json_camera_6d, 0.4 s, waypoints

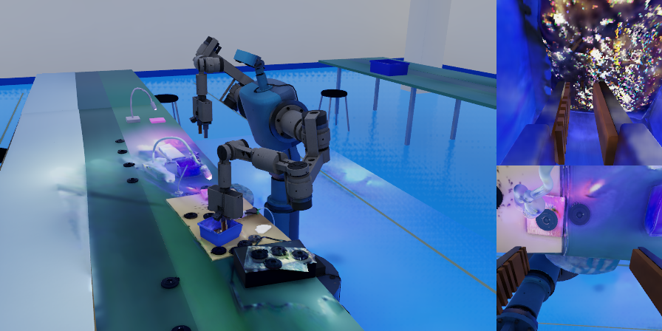R -197 -141 2023, -1 94 33, -42 -31 86, 64. L -81 229 1682, 0 94 34, -77 -22 60, 14. Base. Head 0 66. Camera 827, 0 -94 -34
{"right": {"position": [-0.197, -0.141, 2.023], "rotation": [-0.909, 0.134, -0.394, -0.416, -0.307, 0.856], "gripper": 0.064}, "left": {"position": [-0.081, 0.229, 1.682], "rotation": [-0.641, 0.265, -0.720, -0.767, -0.217, 0.603], "gripper": 0.014}, "base": [0.000, 0.000, 0.000], "head": [0.000, 1.151]}

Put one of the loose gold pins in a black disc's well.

{"right": {"position": [-0.197, -0.141, 2.023], "rotation": [-0.909, 0.133, -0.395, -0.416, -0.307, 0.856], "gripper": 0.062}, "left": {"position": [-0.084, 0.235, 1.683], "rotation": [-0.641, 0.265, -0.720, -0.767, -0.217, 0.603], "gripper": 0.013}, "base": [0.000, 0.000, -0.001], "head": [-0.001, 1.150]}
